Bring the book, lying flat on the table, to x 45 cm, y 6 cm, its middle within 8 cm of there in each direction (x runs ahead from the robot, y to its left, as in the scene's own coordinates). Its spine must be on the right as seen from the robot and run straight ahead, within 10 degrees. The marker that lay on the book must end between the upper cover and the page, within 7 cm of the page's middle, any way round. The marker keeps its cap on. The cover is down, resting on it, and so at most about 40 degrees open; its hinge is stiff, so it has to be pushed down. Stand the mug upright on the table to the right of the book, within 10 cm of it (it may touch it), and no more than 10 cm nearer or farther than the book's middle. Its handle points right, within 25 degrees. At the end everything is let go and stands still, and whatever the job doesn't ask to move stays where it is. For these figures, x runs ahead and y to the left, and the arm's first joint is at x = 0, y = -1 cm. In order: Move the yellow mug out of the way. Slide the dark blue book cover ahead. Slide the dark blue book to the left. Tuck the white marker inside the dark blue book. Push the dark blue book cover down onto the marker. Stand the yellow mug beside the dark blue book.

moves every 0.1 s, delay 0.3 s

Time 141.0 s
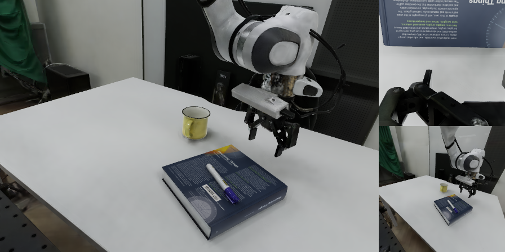C528 R557590384500600501446499584084e473458334

hold
hold
hold
hold
hold
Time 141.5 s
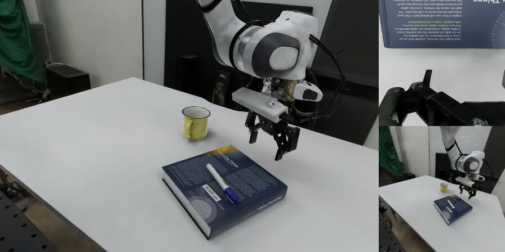C528 R558592383500600500447500585084e474460334

R501511499
R501522498
R501531497
R500529497
R496516496
R492506495
R489499494
R487498493
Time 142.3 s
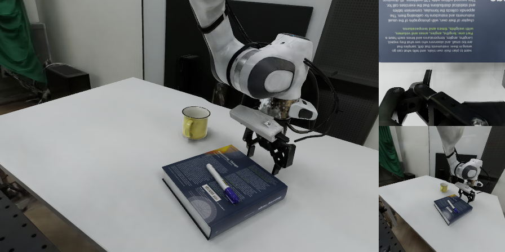C528 R557604381500600500447500585084e476466335

R486499493500499499500
R481501491499497501500
R479501490499497501500
R479500490500497501500
R477500488500496500500
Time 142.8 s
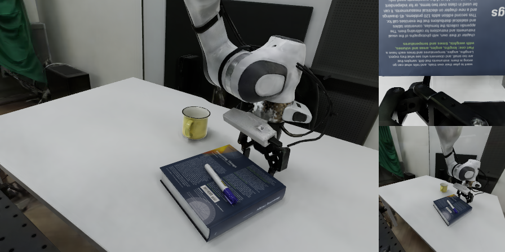C528 R553604379501600500446500584084e474463335

R474501487499495501500
R474501487499495501500
R475500487500496500500
R482500490500497500500
R487499493
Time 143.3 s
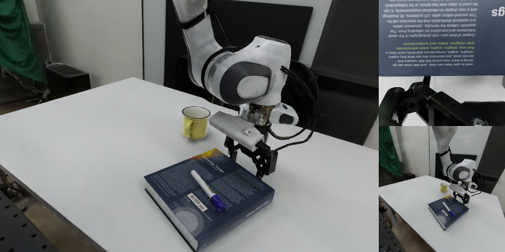C528 R543604375500600500441500580084e471457334

R500495502
R508491508
R509479508498506502500
R505471503498511502500
R499470495497514502500
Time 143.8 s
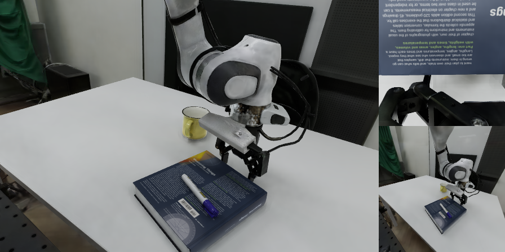C528 R538603373500600501438500578084e469453333

R496474489498517503500
R496486482498517504500
R496491480498517503500
R495497477498518503500
R494499477499518503500
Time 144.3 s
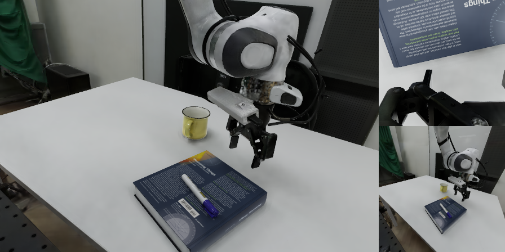C528 R540590372495600498459500591084e466447332

R495499475499517504500
R496499475499517504500
R496498477500518504500
R494499477500518503500
R494499476501517503500
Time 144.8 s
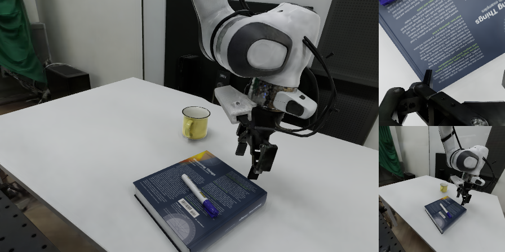C528 R538589360488599499492500600084e466444329

R495499476501517504500
R496499476501517504500
R496499476501518504500
R494499477501518503500
R494499477501517503500
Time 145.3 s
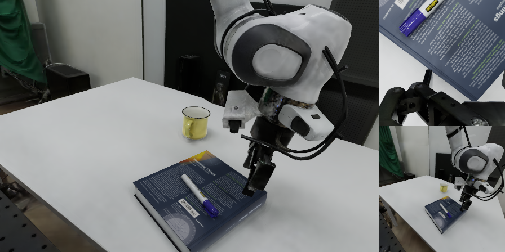C528 R536589348482598505526500596084e467441324

R495499477502517503500
R496499479502515502500
R497499486501510502500
R497500490501508501500
R497501492501509501500
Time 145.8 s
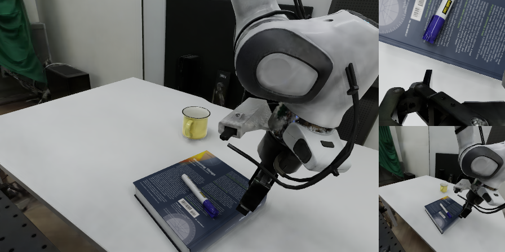C528 R534589335479597514557500582084e469438319

R497501488501509501500
R498500491501507501500
R498499496501504501500
R498502496501505501500
R499504496501507501500
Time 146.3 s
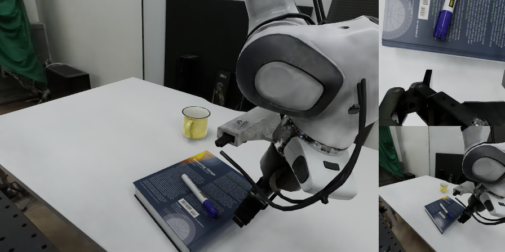C528 R533589329480596519570500572084e471437316

R498506494501507501500
R499505497501505501500
R499503499
hold
hold
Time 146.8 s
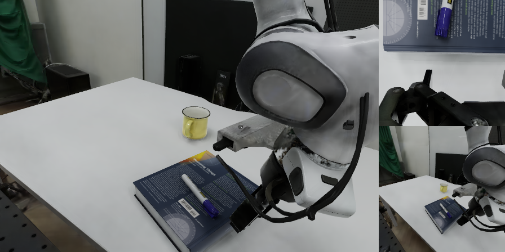C528 R533591327480595523577501564084e472437315

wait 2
R500512501
R499523501
R499534502
R500535504
R501520504
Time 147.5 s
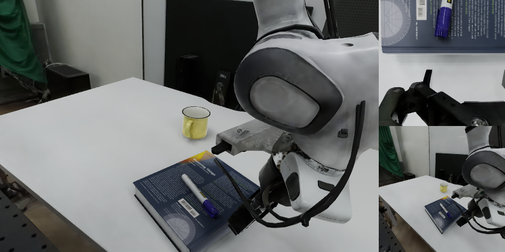C528 R532594327480595524578501563084e473439315

R498509505
R495503508
R491503511
R491502510
R492499511499499499500
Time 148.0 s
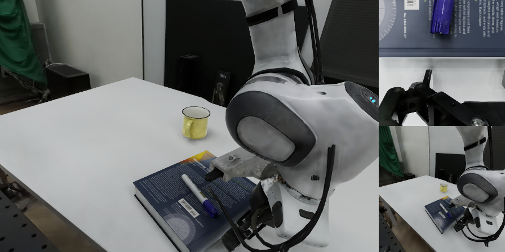C528 R531605329480595524578501563084e479447318

R488498516
R485498520501497501500
R485498520501496501500
R485498520501496501500
R484498521500496501500
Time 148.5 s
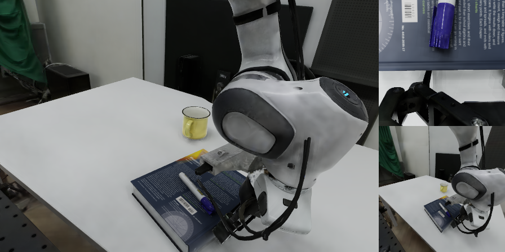C528 R528606334481595523577500564084e477447320

R480498525500495501500
R480498525500495501500
R479497524500495501500
R480497522500495501500
R480497522500495501500
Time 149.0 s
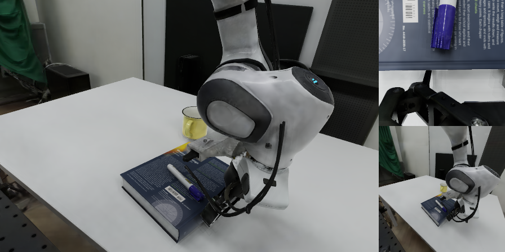C528 R522606344479595522572499570084e474446324

R479498523500496501500
R478497522499496501500
R477497522499496501500
R477497521500495501500
R478498520500495501500
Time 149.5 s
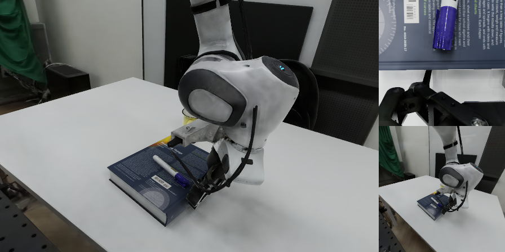C528 R514605355477595520566500575084e469445327

R480498517500496501500
R481498515500497501500
R489496508
R497496501
R506489495
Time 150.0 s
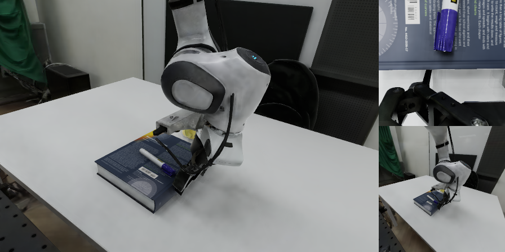C528 R505605364476595518560500580084e465444330

R511484491
R504474494
R493470499499501500500
R475467507499504500500
R463468510499507500500
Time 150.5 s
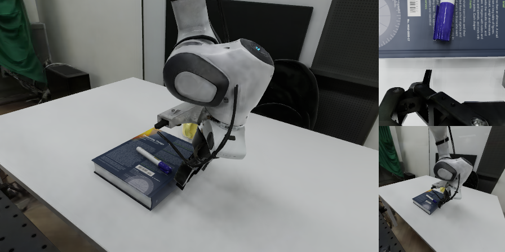C528 R507600364475595519559500580084e462441329

R459470510499508499500
R460471510499508499500
R470478507500506500500
R480485504500504500500
R493495500
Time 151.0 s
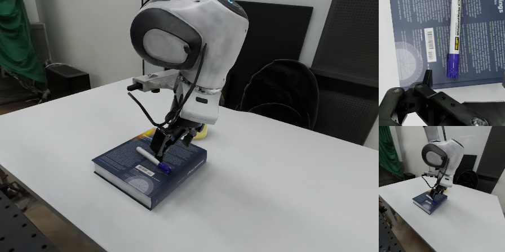C528 R492583369477595521568500574084e451428322

R497498500
hold
hold
hold
R498507502500499500486
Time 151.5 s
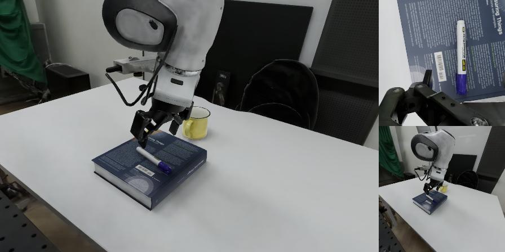C528 R485578371478595522571500570084e445423318

R497515505500499500486
R496523509500499500465
R497523509500499500474
R497518508500499500477
R498513506501499500474
R498512505501500500483
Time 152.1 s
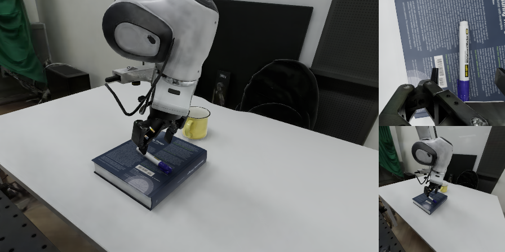C528 R483585373478595521570501571067e446427323

R499510503501500500492
R499508503
R499506503500500500495
R499507503500500500495
R499508503
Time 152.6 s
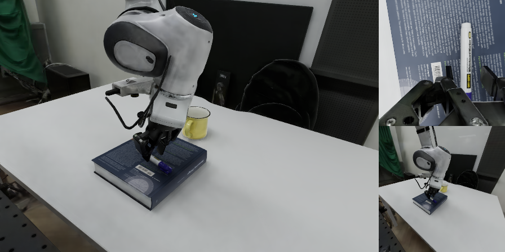C528 R482591375478595521569500572038e449431328

R499508503
R500504502500500500466
R500501501501500500466
R500500501501500500469
R500500501500500500478
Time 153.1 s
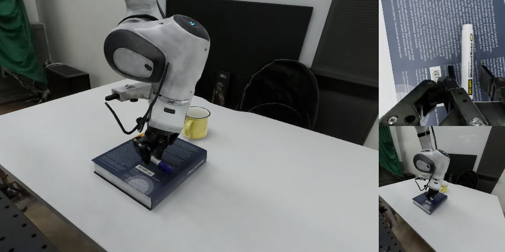C528 R481595375478595521569501572032e450434330

R500500500500500500485
R500500500500500500485
R500500500500500500485
hold
R499492501500494500490
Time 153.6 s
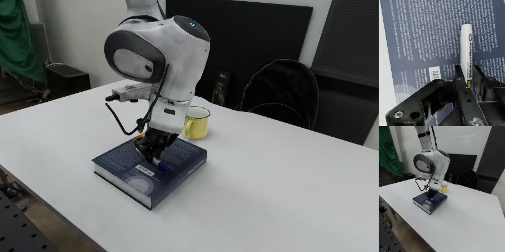C528 R482595376478595521569500572015e450434330

R499484501500487500490
R497481503498484502490
R495484503496483502490
R493493506494483502490
R491496509494484502490
R492499510493484502490
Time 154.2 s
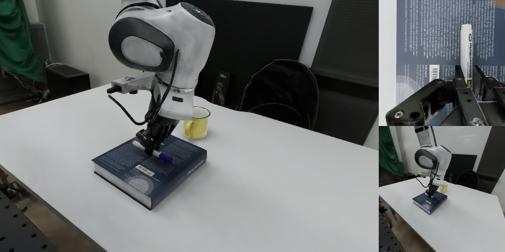C528 R481589377473595516554501584015e448431328

R493500510492484502490
R492500511492484502490
R492499511492484501490
R493499510492483500490
R493499511492483500490
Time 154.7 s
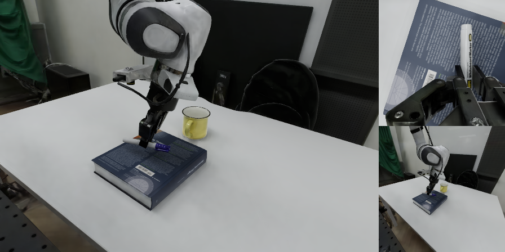C528 R475587382468595496524513596015e445433332

R493500511492484499490
R494500510492484499490
R493499510492484499490
R493499512492484498490
R494499512492484498490
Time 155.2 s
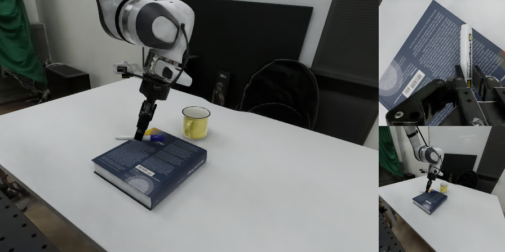C528 R470587388472593474493525597015e441439339

R493499511492484497490
R494499511493484497490
R493499511493483497490
R493500510493483497490
R493501511493484496490
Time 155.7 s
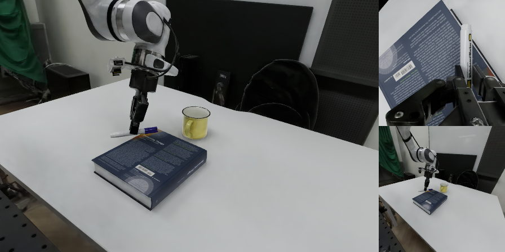C528 R465587395486588455465538586015e435446346

R493502510494484495490
R494503509495485495490
R497502505496491497490
R499501504497493498490
R501501504497492498490
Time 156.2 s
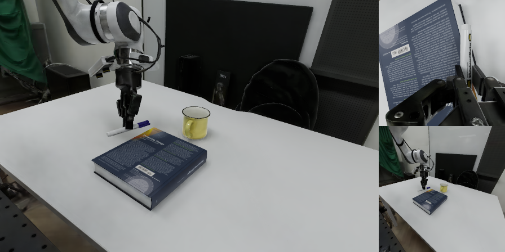C528 R460588401508583445444549567015e428453351

R497502504497491497490
R495503504497492497490
R500501502499496498490
R501501502499496498490
R500501502498494498490
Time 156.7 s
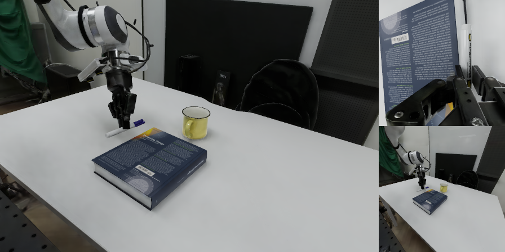C528 R458590403520580443436554554015e423457353

R497503502498495498490
hold
R504499500
R504497500
R502498500
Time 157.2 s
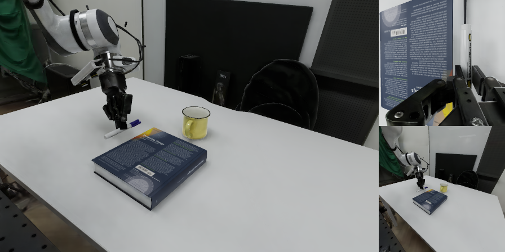C528 R456591404526578443433557548015e420459354

hold
hold
hold
R502510499
R502519499
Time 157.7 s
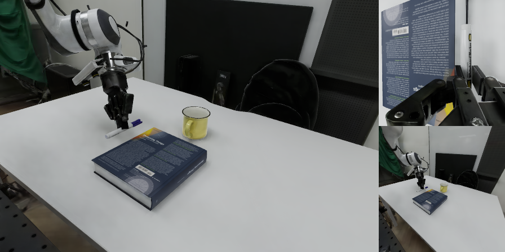C528 R457591404526578443433557548015e420460354

R503527500
R503527500
R505518498
R507510496
R508502496
R508499495
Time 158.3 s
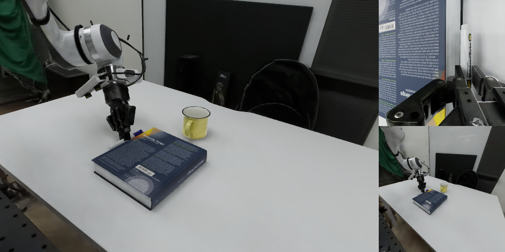C528 R458601403527577443434558547015e421465357

R506493495
R506487495
R506482495
R506481495
R510481492
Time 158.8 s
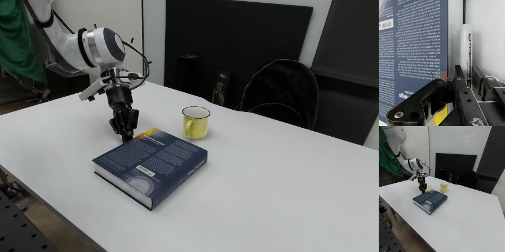C528 R461601402526578443433557548014e422465356

R513480491
R514472490
R513466490
R514459488
R515458488
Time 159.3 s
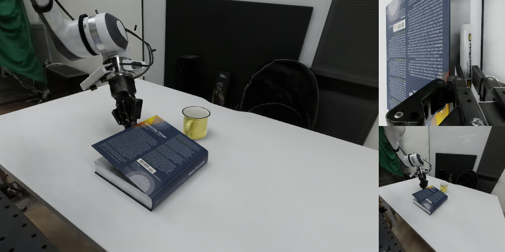C528 R465591399526578443434557548014e423456353

R518460485
R521462483
R519473485
R514482489
R505494495
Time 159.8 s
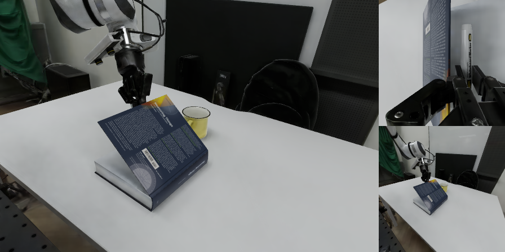C528 R473570393526578443434558548015e424442344

R501499498
hold
hold
R494506503
R488512506
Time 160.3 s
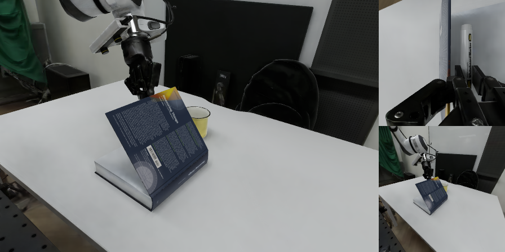C528 R478563390526578443433557548015e426437340

R481523510
R479528511
R487519508
R495519502
R500524498
R506534493
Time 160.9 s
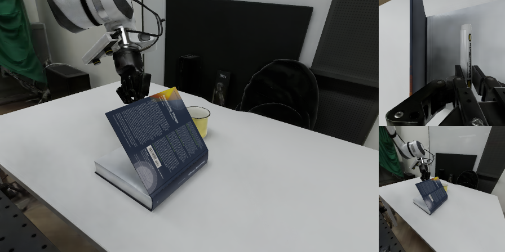C528 R470572393527577443433558547015e424442344

R509531491
R510521492
R505509496
R504509497
R505511496
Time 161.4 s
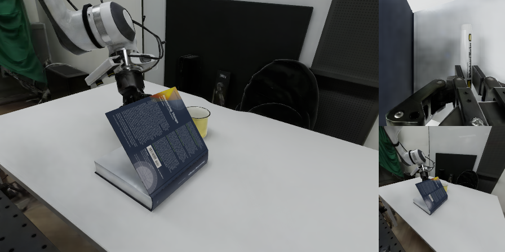C528 R472585390527577443434558547015e424449349

R507513495
R505509497
R503505499
R503505499
R504507498
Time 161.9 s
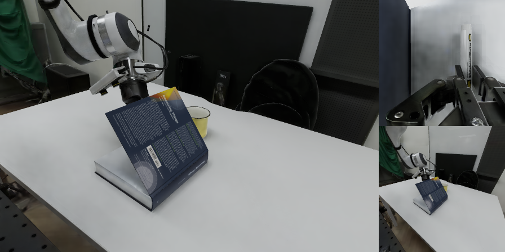C528 R475591387526578443433558547015e426451350

R505508498
R502503499501500500514
R501500500501500500509
R500497500500500500517
R500497500500500500511
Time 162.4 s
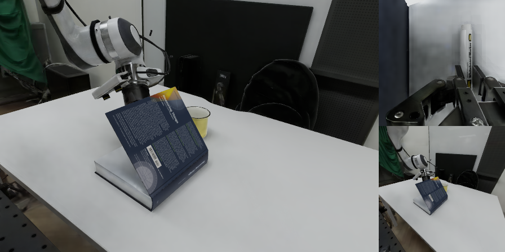C528 R477593386526578443433558548015e427452351

R500498500500500500508
hold
hold
hold
hold
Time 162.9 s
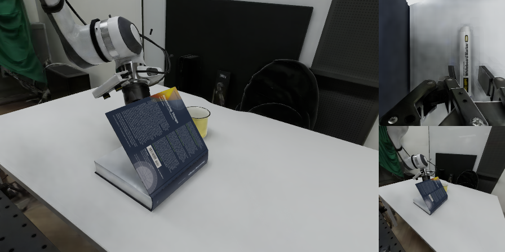C528 R477592386526578443433557548032e427452350

hold
R495490504
R490481508501500501500
R482466514
R477460515501500503500
R478457515502500504500
R482457514503501504500
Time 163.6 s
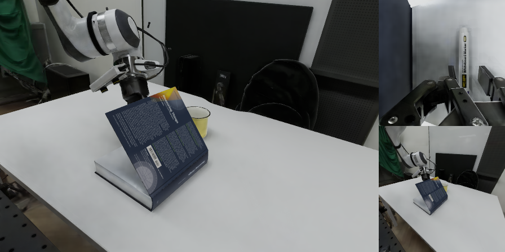C528 R474587389526578444433557548032e426448348

R492459506504501506500
R497460501505500508500
R507463493507500510500
R513465490507500510500
R518473486508501511500
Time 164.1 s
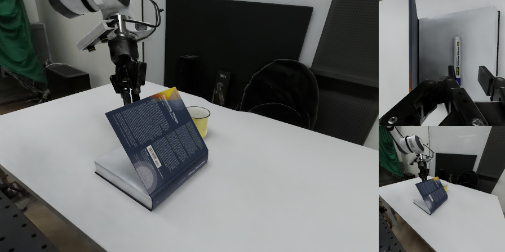C528 R466564396520583449429549551032e424436339

R519479486508500511500
R523490483508500511500
R525497482508500511500
R526506482507500511500
R525510483507500510500
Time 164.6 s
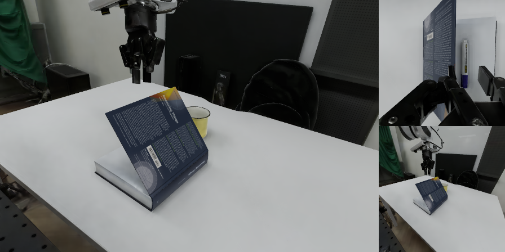C528 R475548389504592461422527556032e431423323

R515515491507500506500
R508519497507501504500
R495527504507500501500
R491533509508500499500
R492522507505500498500
